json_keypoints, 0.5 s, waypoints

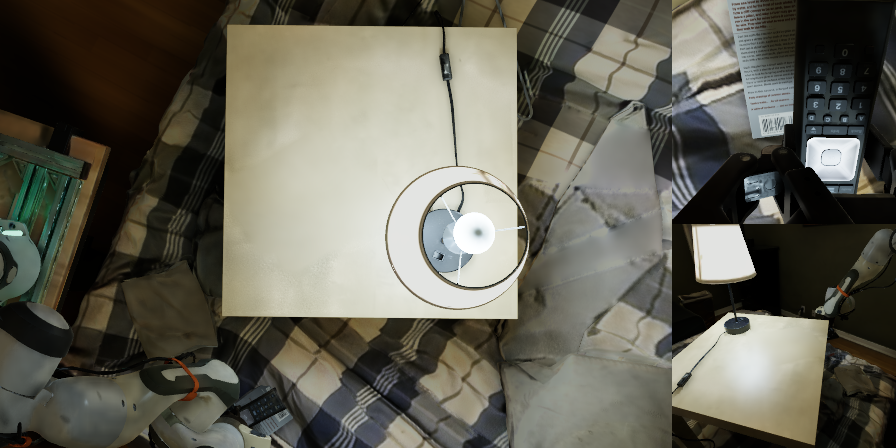R 573 -147 169, 4 5 -100, -74 67 0, 49. Camera 651 227 1895, -1 5 -100, 95 33 0
{"arm": {"points": [567.2, -153.7, 288.8, 598.4, -170.7, 169.0, 546.7, -124.3, 169.1]}}

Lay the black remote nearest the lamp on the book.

{"arm": {"points": [575.0, -177.8, 215.6, 592.8, -179.8, 96.0, 570.7, -160.3, 96.0]}}
